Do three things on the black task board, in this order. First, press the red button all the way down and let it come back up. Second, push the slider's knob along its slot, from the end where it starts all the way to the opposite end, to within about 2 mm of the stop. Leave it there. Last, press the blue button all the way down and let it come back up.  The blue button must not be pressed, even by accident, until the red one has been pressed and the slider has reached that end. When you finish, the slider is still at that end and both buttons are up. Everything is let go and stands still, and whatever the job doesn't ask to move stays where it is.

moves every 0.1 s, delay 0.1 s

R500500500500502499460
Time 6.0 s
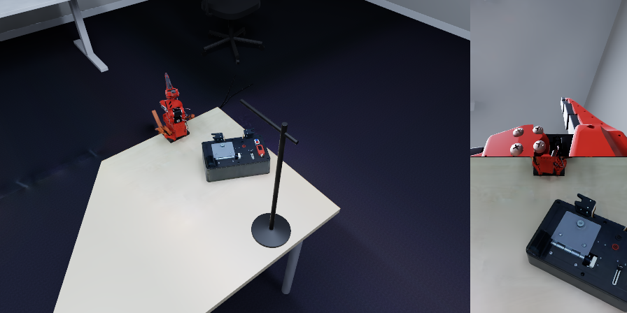C545 R433690555477416550472554579118

R501499498502504499460
R501499498501503500460
R501500499501501501460
R501500499501501501460
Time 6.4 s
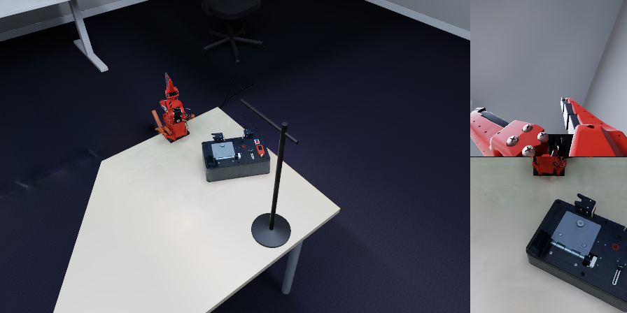C545 R433690555477416550475554580069

R501499499501501501460
R501499499501501501460
R501500499500500501468
R501500499500500501484
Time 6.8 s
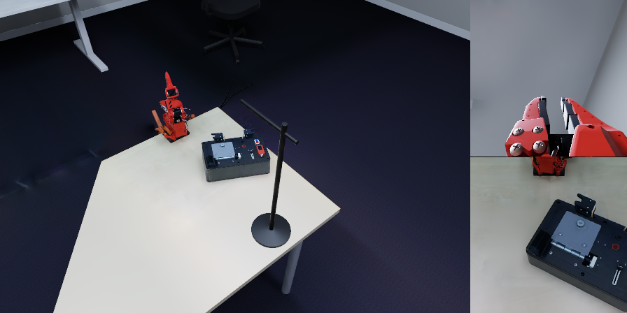C545 R433690555477416549475554580009

hold
hold
hold
R501499499501500500500
R501497497502501501500
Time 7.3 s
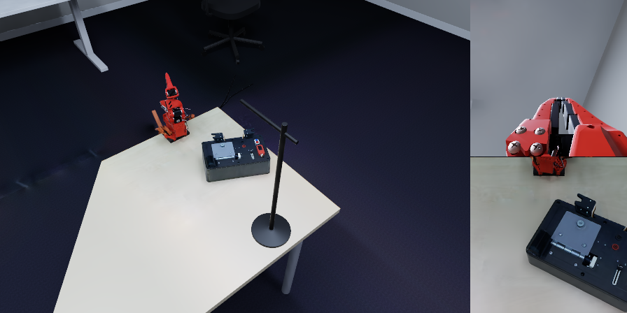C545 R433690555478416550475554580000

R502493494505501501500
R504490490507500502500
R505487488508501502500
R507485484511502503500
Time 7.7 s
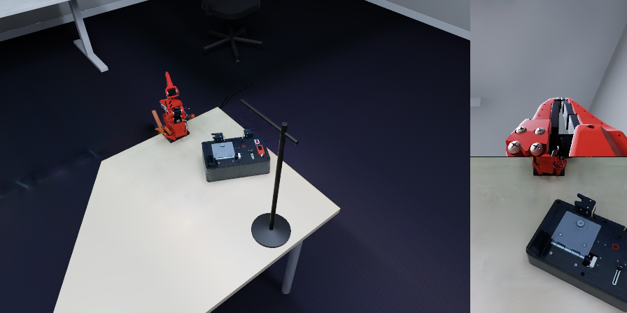C545 R435687552480412543475547585000

R509483481513502504500
R511482479514502505500
R513482476515503505500
R516482474516503507500
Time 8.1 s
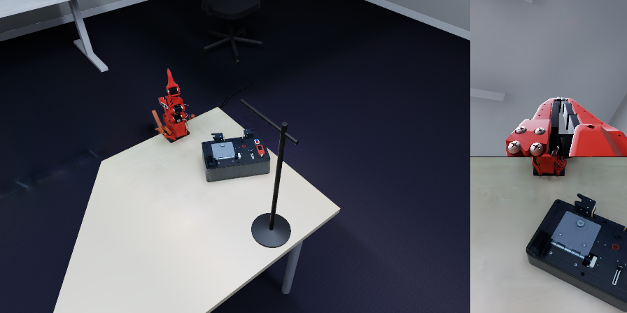C545 R439680543487404525476528593000

R519483470518504509500
R522485469518504510500
R525487468518505512500
R529490466518504514500
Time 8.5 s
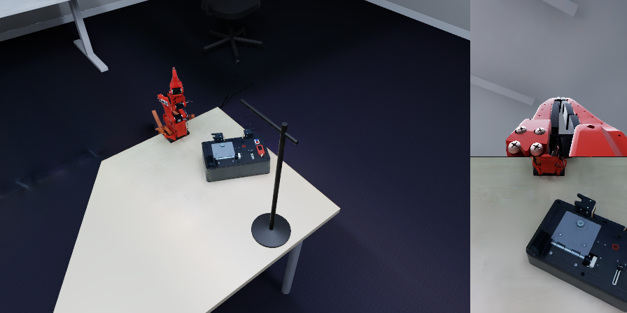C545 R447673530502400500481499598000

R533493466518504515500
R536497466517504517500
R538502467517504519500
R541507468516504521500
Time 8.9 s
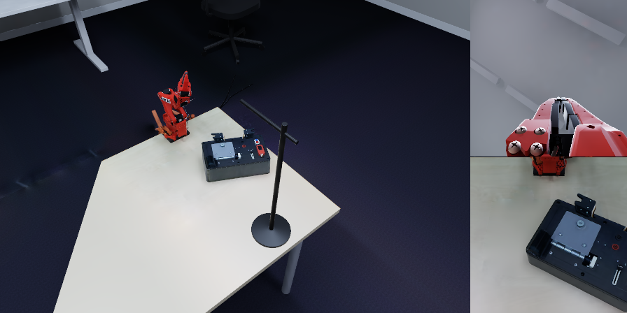C545 R461671516525407472492470595000

R543511471515503522500
R545516473514502524500
R545520477512502525500
R545524480512501526500
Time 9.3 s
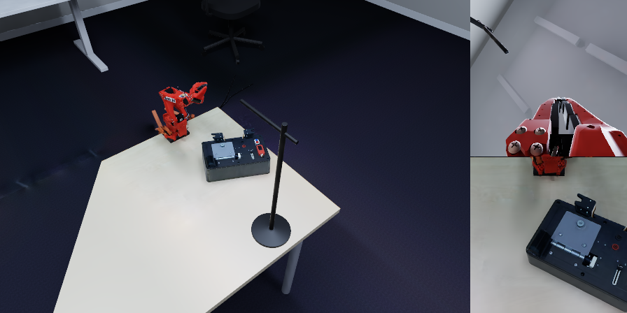C545 R479676503552429452512450586000

R544528484510499527500
R543532489509498527500
R542535493508497527500
R539537497506496528500
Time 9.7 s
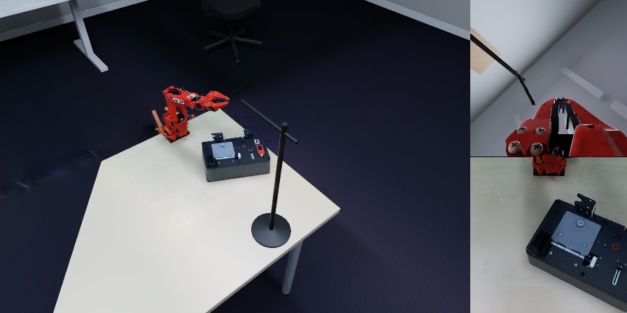C545 R498688497574463444533447578000

R536539501505495528500
R532539504503494526500
R529541507503493526500
R526540509503492526500
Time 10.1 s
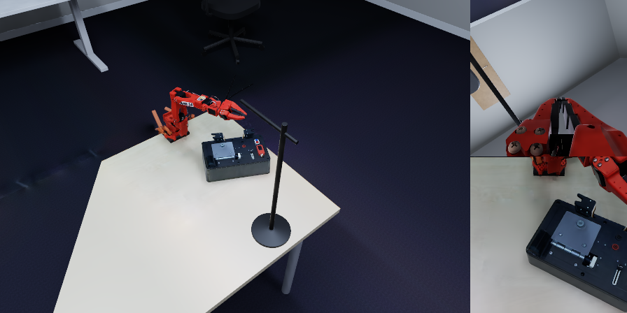C545 R512705497585500448548458577000

R522539511502492524500
R518538514501491523500
R515537515501491522500
R512533515501491520500
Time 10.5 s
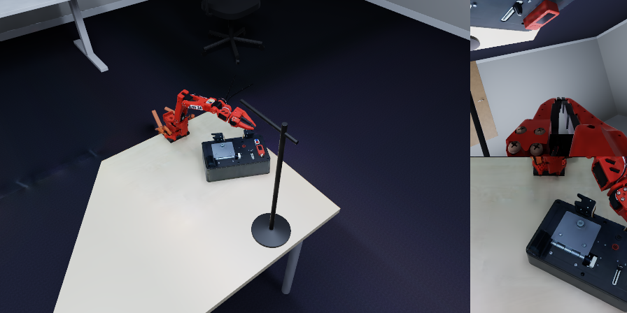C545 R520721501585533458551474582000

R509531515501491518500
R507528514500492516500
R505525513500492515500
R503521512500493513500
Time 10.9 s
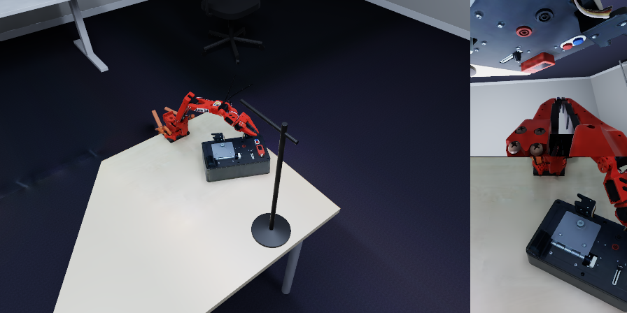C545 R523734507577555468546486587000

R502518511500494511500
R502514509500495508500
R502510508500496506500
R501505505500497504500
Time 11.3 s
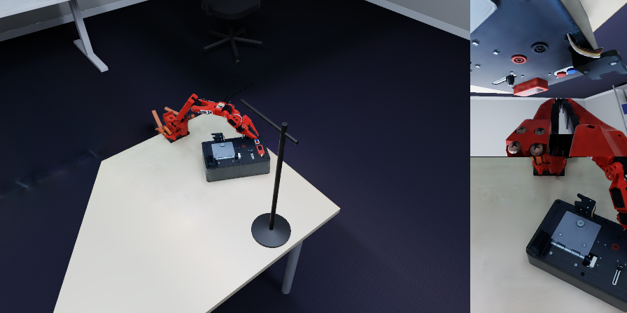C545 R523741510571565474542491591000

R501503503
R501501502
R501501502
R502501502
R501500502
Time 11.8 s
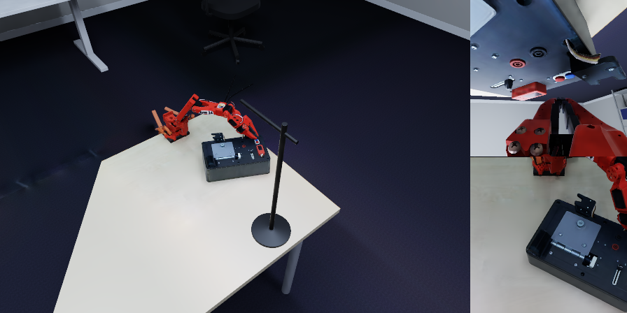C545 R524742510570567475541492591000

hold
hold
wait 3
R499503497500501499500
R498505494499502499500
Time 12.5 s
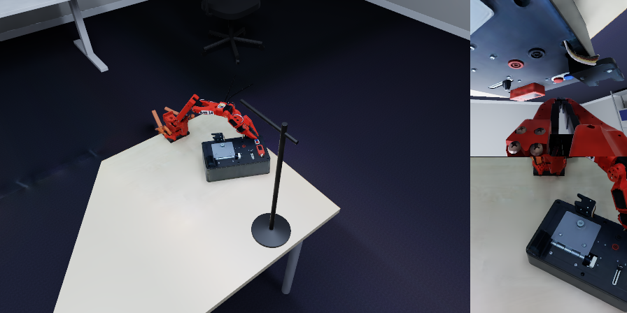C545 R524742511570567475540493591000

R497506494
R498506496
R499507496
R498507496
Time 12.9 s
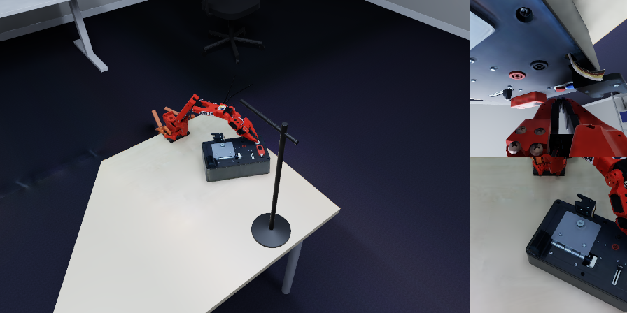C545 R524745510569568475540493591000

R498506497
R498507498
R498507498
R498506497
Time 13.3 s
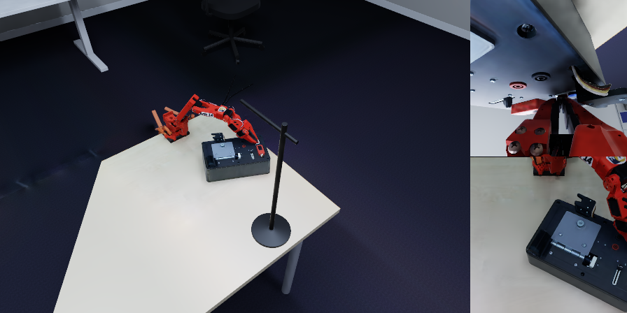C545 R523747510569567475540493591000

R498507498
R497507498
R496506498
R496507499
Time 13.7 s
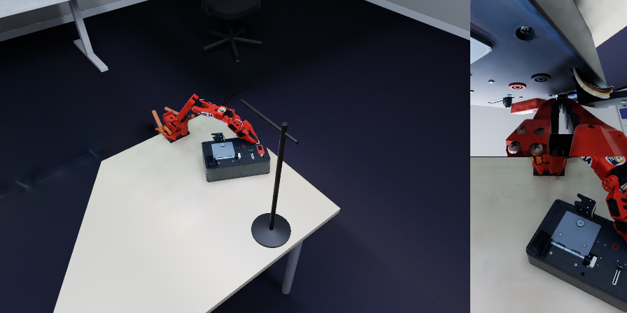C545 R524747510571566474540493591000

R496508499
R496509499
R496509499
R496510499
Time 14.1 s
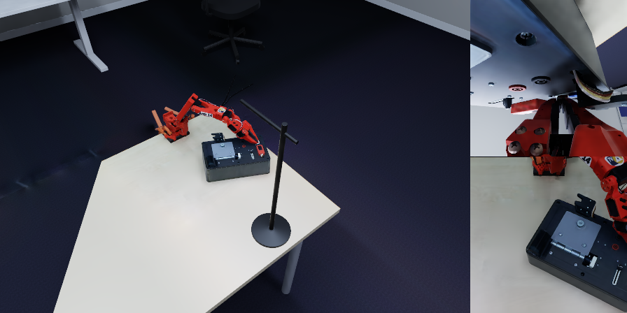C545 R524747510572564474540493591000

R495511499502501502500
R495512499502501502500
R495513499502501503500
R494513499502501503500
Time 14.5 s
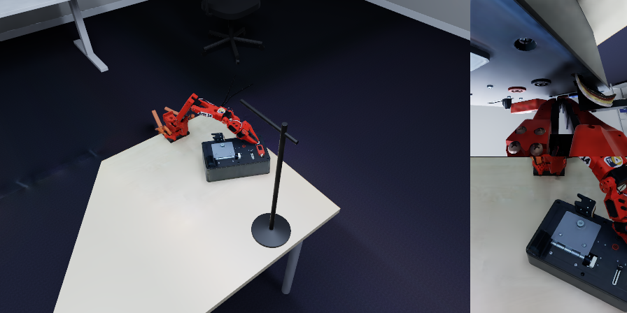C545 R524748510574562473540493591000

R494514500502501504500
R494513500502501505500
R494512500502501504500
R494513500502501504500
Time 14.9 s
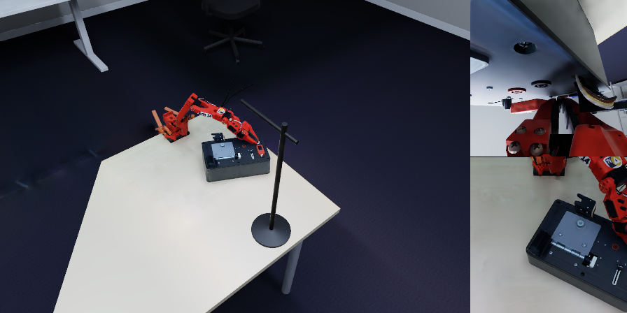C545 R524748510575561473540493591000

R494512500503501505500
R494513500503501505500
R495511500502501504500
R495510500502501504500
R496509500502501503500
R496508500501501503500
R497507500501500503500
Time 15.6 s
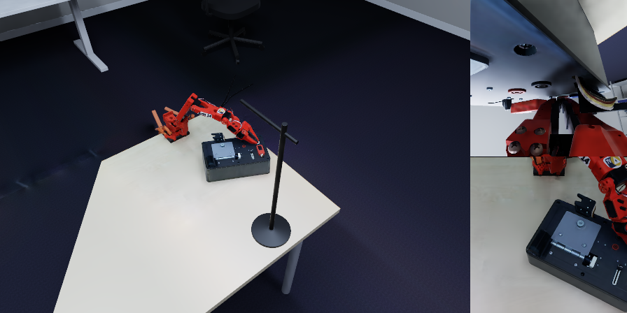C545 R524748510575561472540493591000

R497506500
R497506500
R501494500
R505482501
R505479499502502499500
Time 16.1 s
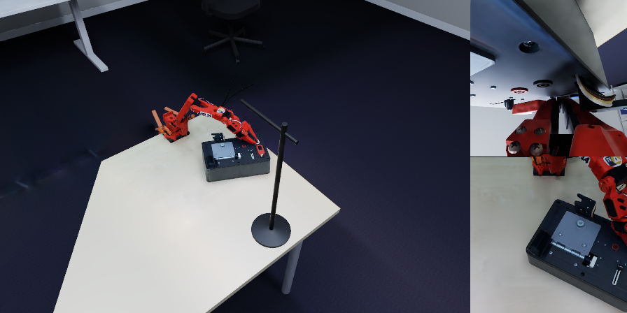C545 R523748510571565473540493591000

R504478496502504495500
R503479495505508493500
R503479495507511492500
R503478494507512491500
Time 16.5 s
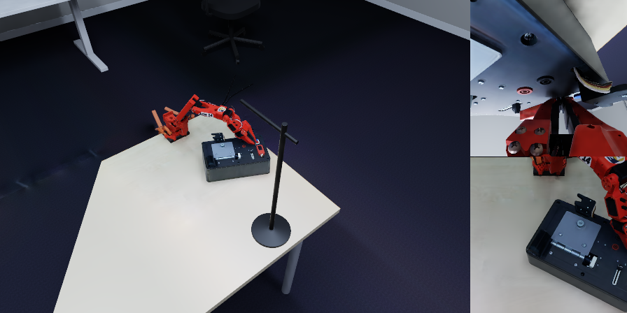C545 R521748509564573475549486586000

R503477493506512490500
R503478493506512489500
R503479492505512489500
R505479494501507490500
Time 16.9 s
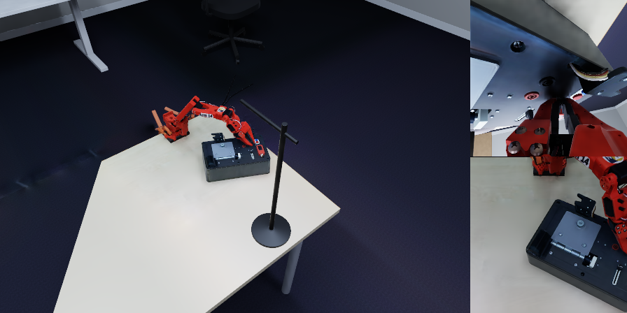C545 R518749508560576475564474572000

R506479494500506490500
R505480494502508490500
R505480494502508490500
R505481494501507490500
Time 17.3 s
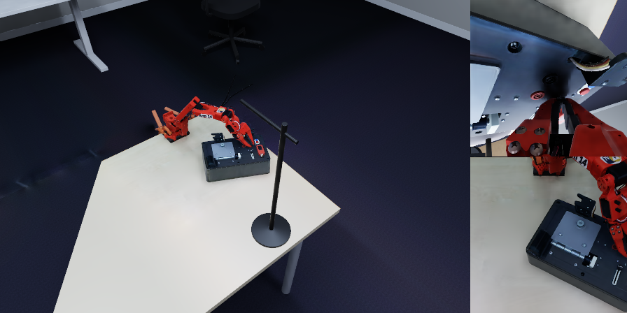C545 R517749506558577474571468563000

R505481494501507490500
R505481494500507490500
R505482495500505491500
R507481496498503491500
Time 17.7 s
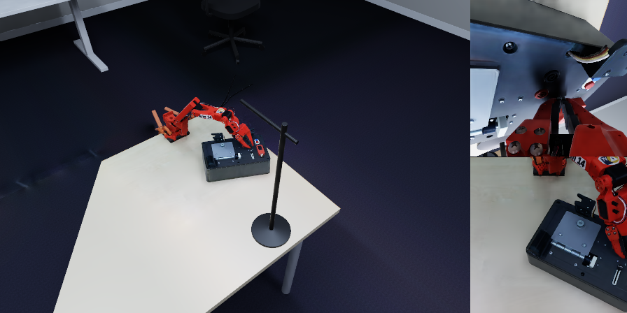C545 R516749505557578473576463553000

R507481495497502491500
R506482495497502491500
R506483494497502491500
R505484494497503492500
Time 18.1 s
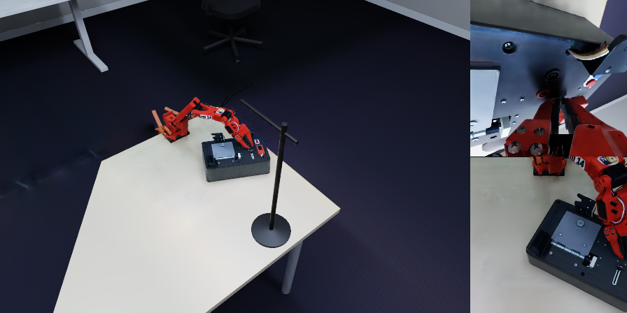C545 R516749504557577473577461550000

R505484494497503492500
R505485494497502492500
R504486494497502492500
R504486494497503492500
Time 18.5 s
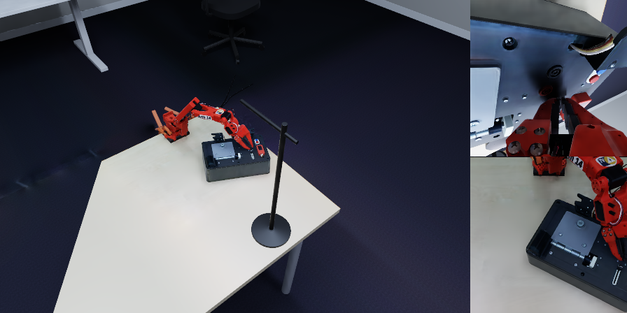C545 R516749503558576471577459548000

R504486494498503493500
R504486495497502494500
R504486495497501494500
R504486495497501494500
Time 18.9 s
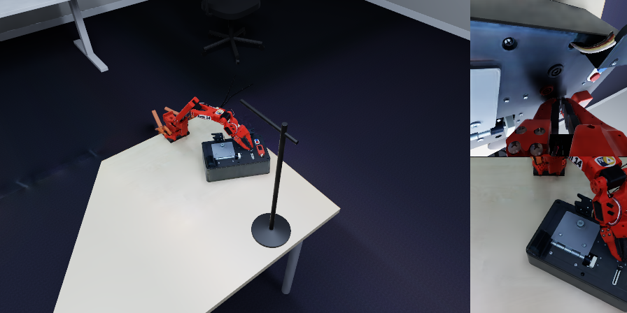C545 R516749503558576471578458547000

R505485495497501494500
R505486495497501494500
R504486495497501494500
R505487498497500494500
R505489499497500495500
R503491500498500496500
R503493500499500497500
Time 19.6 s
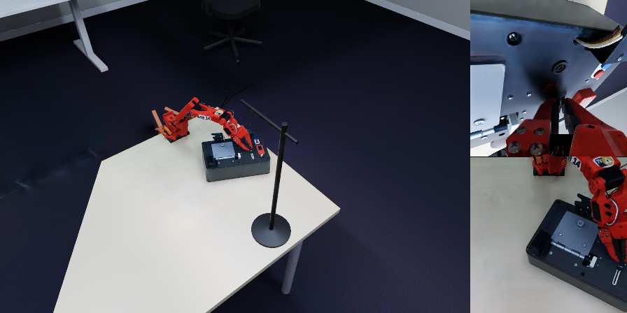C545 R515749502558576470578458546000

R502496500
R502497500
R502498500
R501498501
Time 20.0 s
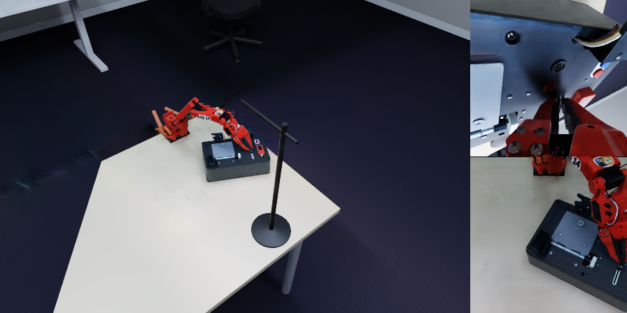C545 R515749502559575470578458546000

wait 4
R501498497499500498500
R503497494498501497500
R503498490497502496500
R502500486497503495500
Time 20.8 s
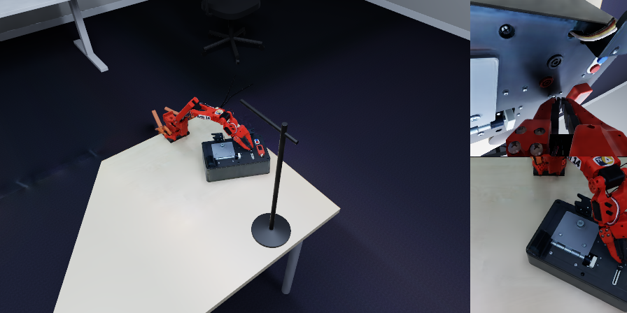C545 R516747500561572468577455546000

R502503485497504495500
R501504485497504495500
R501504490498502497500
R500503491498502497500
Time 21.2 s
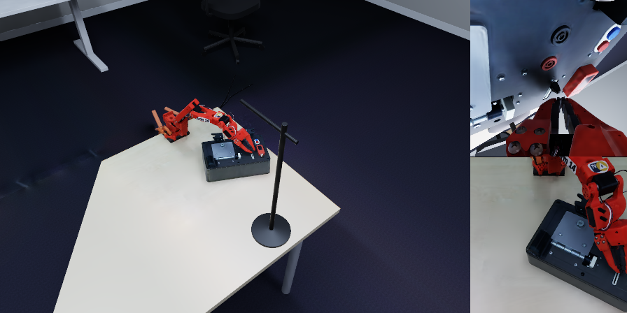C545 R518746495566564461574451545000

R501504490497502496500
R500503490498502497500
R500506492499502499500
R500504492498502498500
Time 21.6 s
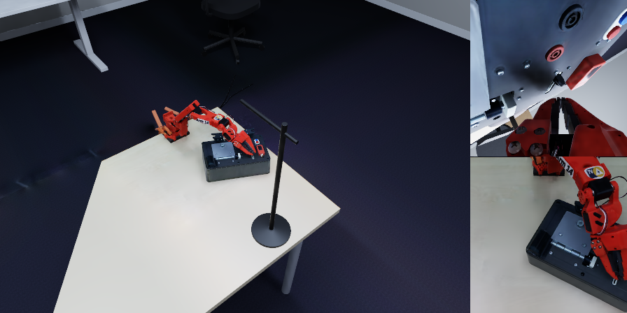C545 R518747492568559457573448545000

R500497500499500498500
R499493507500498501500
R499489511
R499488512500497500500
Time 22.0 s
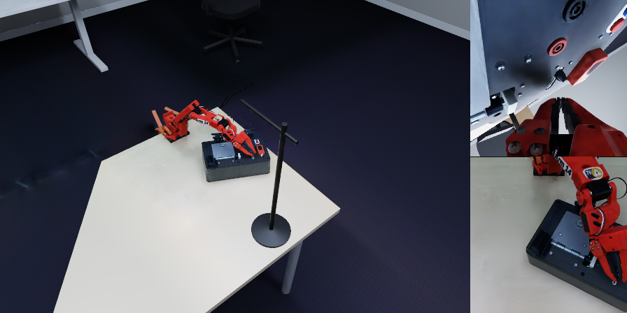C545 R518744491570556456571447546000

R499495509
R499500503
R500502502
hold
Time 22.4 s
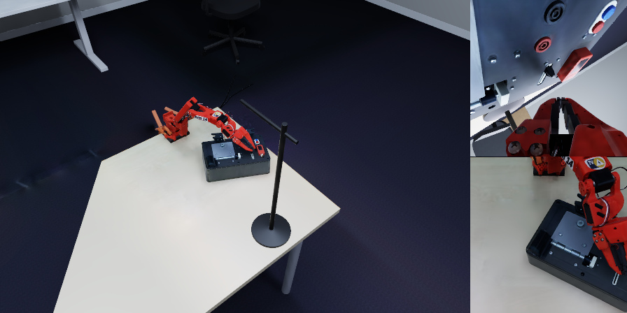C545 R518742493571556457571447547000

hold
hold
hold
hold
hold
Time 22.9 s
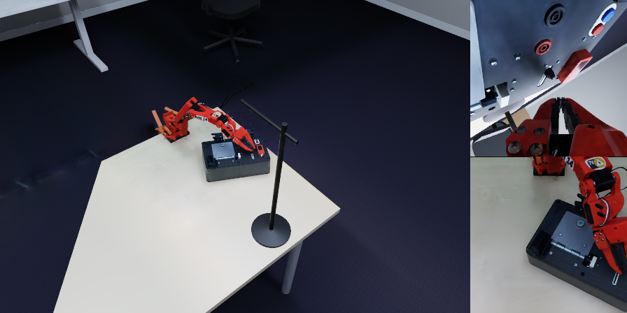C545 R518742494571557457571447547000

hold
R498499505502499503500
R497498509503498505500
R500497506501498503500
R499499505501498503500
R498499507502498504500
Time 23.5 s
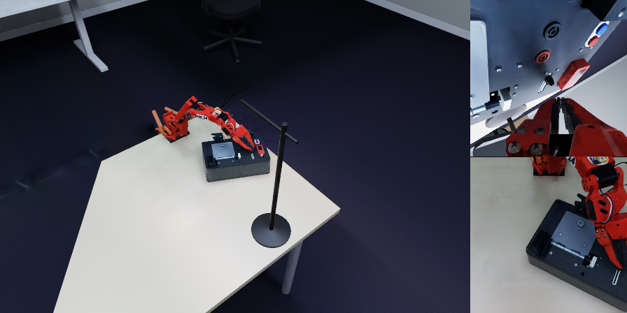C545 R517743497567563461573450546000

R499499508503498504500
R500497506501498502500
R499501504501499502500
R499503504502499503500
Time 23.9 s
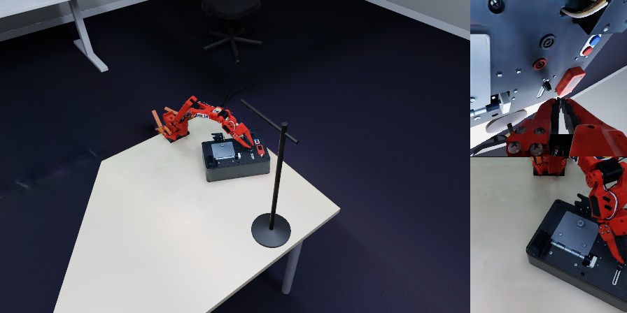C545 R516743499565567465574452547000

R499504504502499503500
R499504503501499503500
R499504502501499503500
R500503502
